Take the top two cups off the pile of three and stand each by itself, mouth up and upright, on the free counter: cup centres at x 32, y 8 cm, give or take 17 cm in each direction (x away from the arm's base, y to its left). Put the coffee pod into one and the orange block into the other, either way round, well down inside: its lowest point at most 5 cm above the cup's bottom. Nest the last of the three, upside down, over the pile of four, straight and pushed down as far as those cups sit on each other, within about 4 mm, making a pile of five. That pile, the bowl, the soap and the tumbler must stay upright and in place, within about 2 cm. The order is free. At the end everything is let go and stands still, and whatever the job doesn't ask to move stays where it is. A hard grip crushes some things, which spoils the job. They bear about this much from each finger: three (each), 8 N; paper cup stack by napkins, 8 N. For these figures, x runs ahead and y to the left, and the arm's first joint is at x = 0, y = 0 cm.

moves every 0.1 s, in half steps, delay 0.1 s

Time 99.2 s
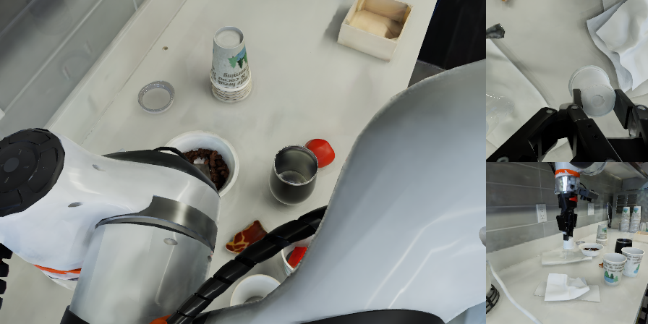C562 R464655281499600499483499402037e575544269

R574476506
R578476506504502499490
R582478507
R593482505
R574482508
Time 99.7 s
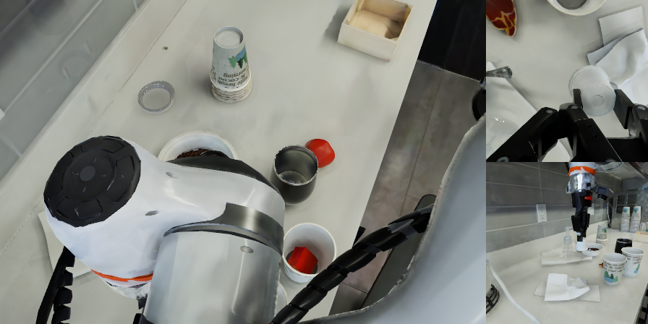C562 R479655279501600499483499401037e588543268

R578480508
R582480507
R588480508
R570478509
R563478510504502503490
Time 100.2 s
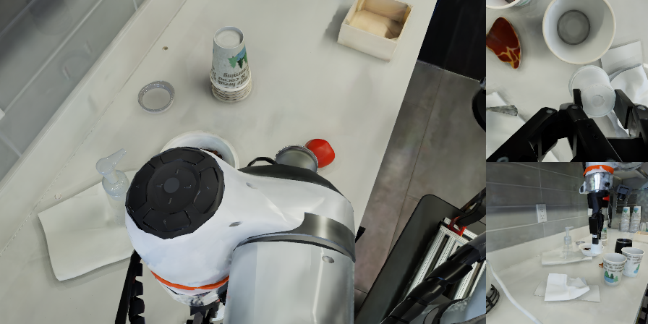C562 R493656278501600499484499401037e602544267

R555476510
R551478511
R544478512
R534478512
R528476513
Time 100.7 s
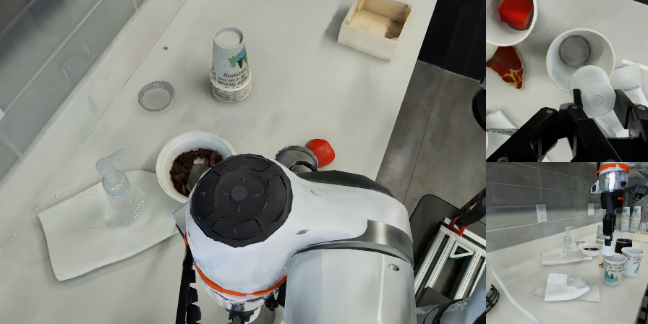C562 R502657277500600499484499401037e613547266

R522476514
R520476514
R517476515
R517476515
R516476515
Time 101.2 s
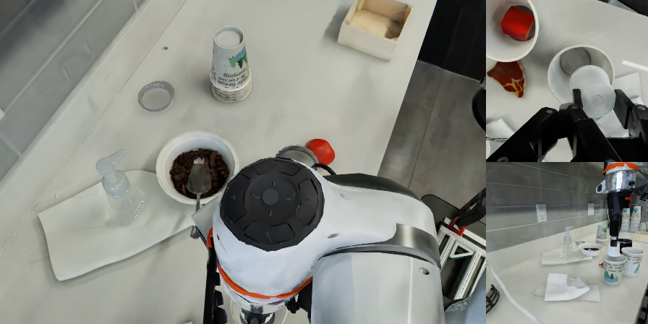C562 R506657277500600499484499401037e618549265

R509476516
R503474515
R499474516
R497474516
R497476516
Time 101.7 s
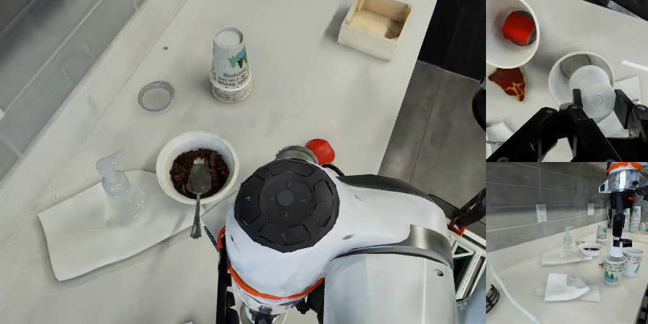C562 R508657277500600500484499401037e620550265

R495476513
R494480509
R493486505
R496494501
hold
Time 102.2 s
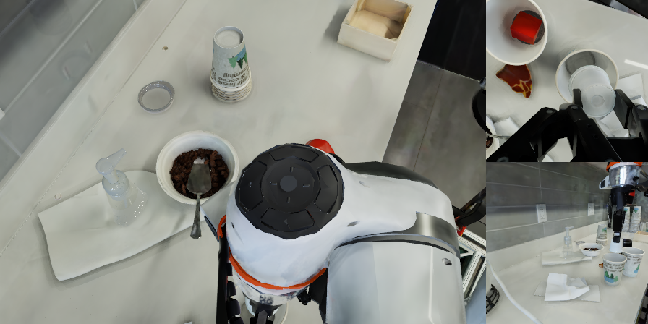C562 R508654279499600500483500401037e622551265

R498504498
R498504498
R498504498
R498504498
R498504498
R498504498
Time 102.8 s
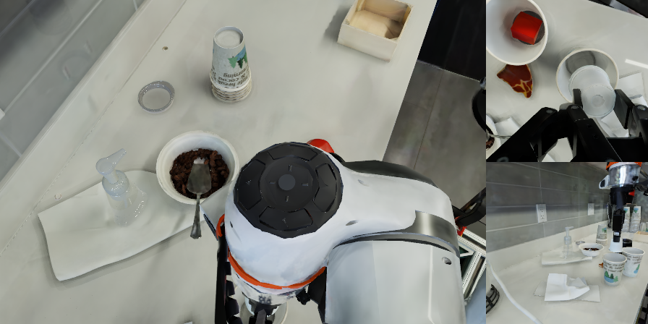C562 R508654279500600500483500402037e621551265

hold
hold
hold
R496498497
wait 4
R498514500
R496528501
R495552503
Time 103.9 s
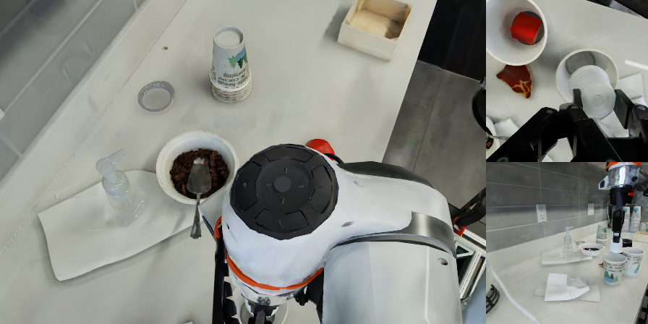C562 R508654279501600500483500401037e619550265

R495572503
R500588502
R502588502
R504578503
R502566502
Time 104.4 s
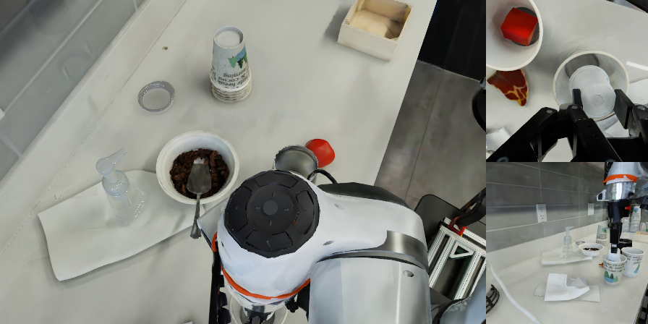C562 R507667278501600500483501401037e612547266

R502554502
R502546502
R504538503
R504530503
R504528503
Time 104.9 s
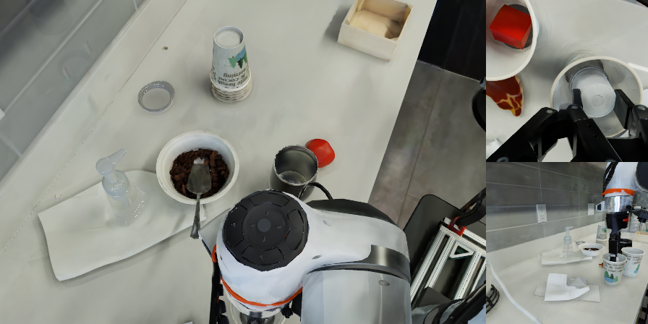C562 R506674279501600500483501401037e606545266

R504526503
R506528503
R506526503
R506522503
R506516503
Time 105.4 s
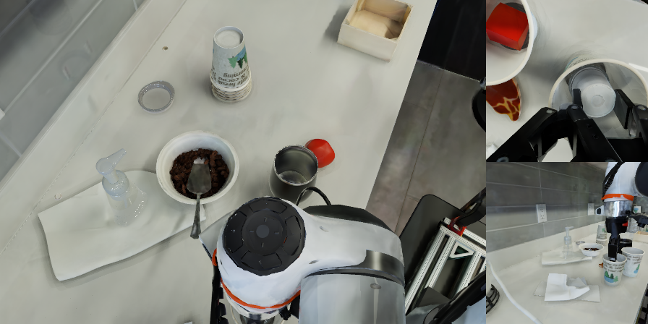C562 R506677279501600501483501401037e603544267

R506510503
R506508503
R506506503
R506506503
R506504503
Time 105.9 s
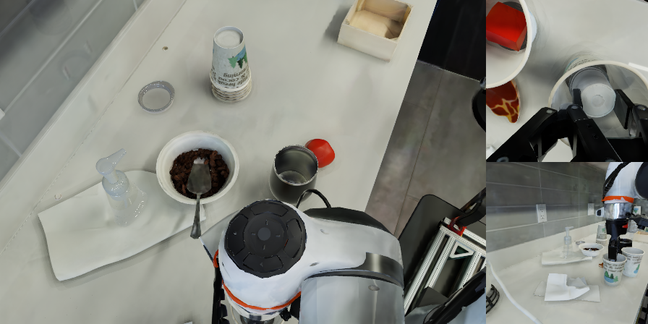C562 R507679278501600501483501401037e602544267

R504500503
R502498502
R500496502
R500496500
R500496500
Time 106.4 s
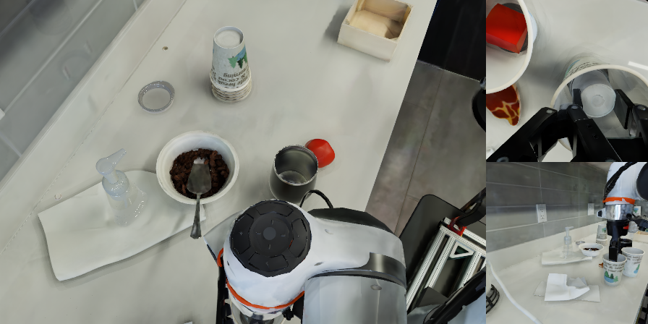C562 R507679279500600500482501402037e602544267

hold
hold
R502500500500498500514
R502500500498498500507
R502498500498498500507
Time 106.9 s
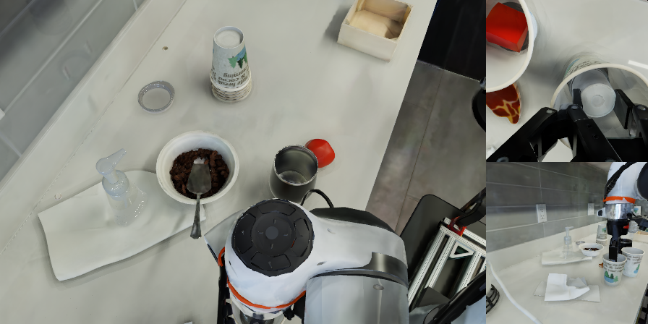C562 R507679279500600501482500402045e603544267

R500496500
R500484498
R501474496
R503446496
R505420497
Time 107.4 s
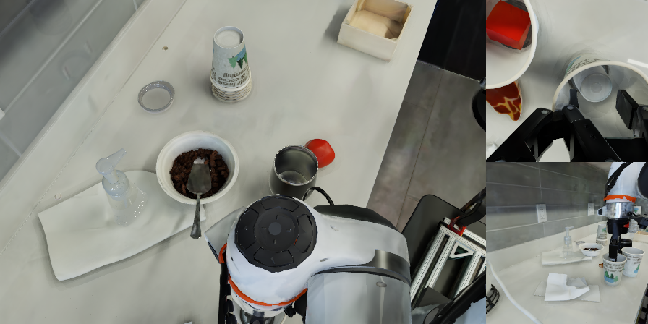C562 R507677279499600500483500401044e606545267

R503386496501500496540
R500364498500500498540
R500356498500500498540
R501358496500500498531
R503400496501500496522
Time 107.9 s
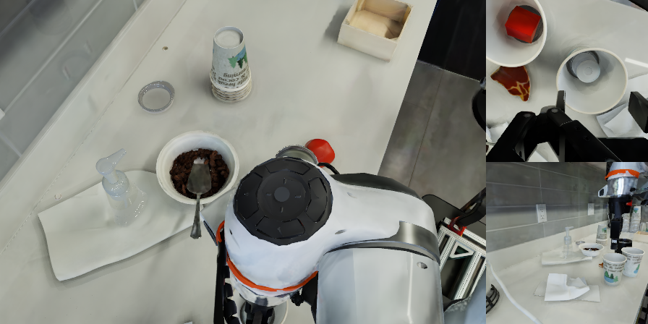C562 R507656279498600500483500401076e619549266

R503440494501500496512
R503476494
R501492494501500494500
R501496494501500492500
R501496494501500492500
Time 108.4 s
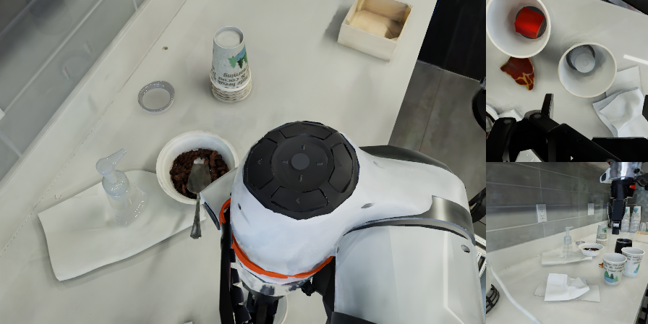C562 R507649280497600500483500401088e624552265

R499496496501500494500
R494496497
R494498497
R496500499
hold
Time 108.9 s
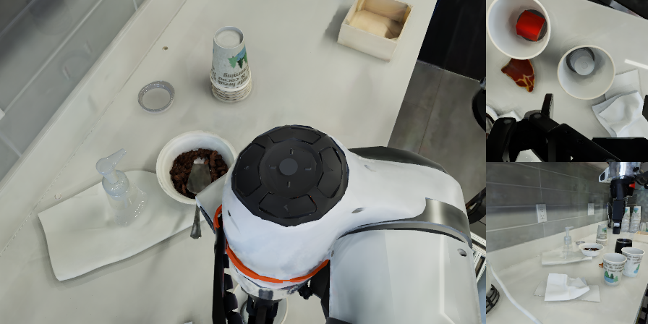C562 R507648279500600501484501401088e623551265

hold
hold
hold
hold
hold
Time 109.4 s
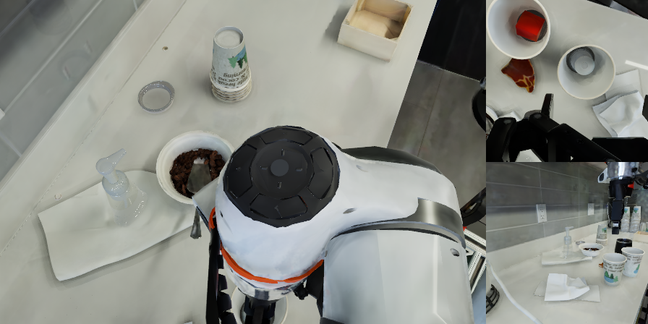C562 R507648279500600501483501401088e622551265

hold
hold
hold
hold
hold
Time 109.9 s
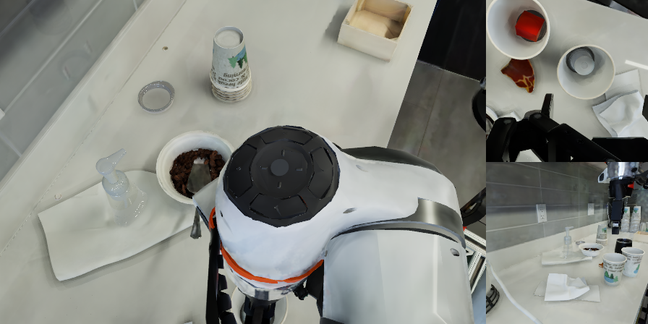C562 R507648279500600501483501401088e622551265

hold
hold
hold
hold
hold
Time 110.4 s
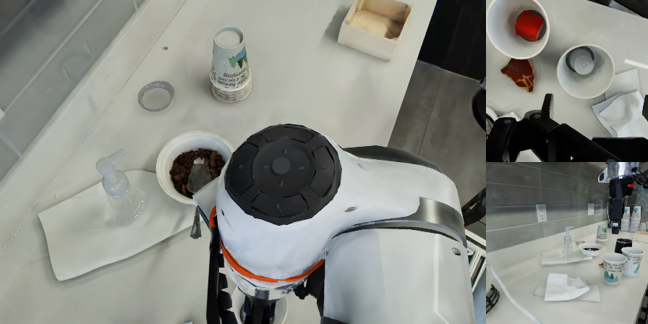C562 R507648279500600500483500401088e622551265

done
